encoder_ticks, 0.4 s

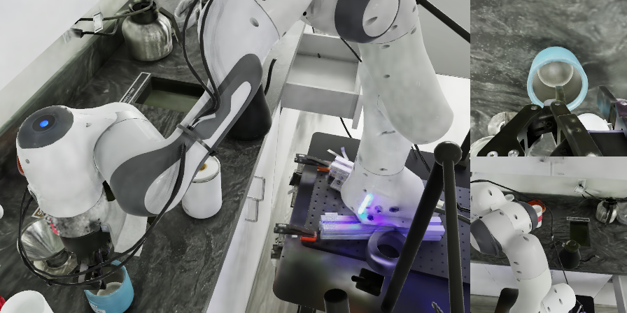R joints 31 26 18 -95 -10 120 35, 460 491 137, 1 0 -100, -28 96 0, 40. Camera 121 816 830, 20 -68 -70, -96 -28 0
2405,2345,2256,970,1937,3414,2450,40

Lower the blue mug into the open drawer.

2421,2396,2253,1024,1929,3404,2470,40
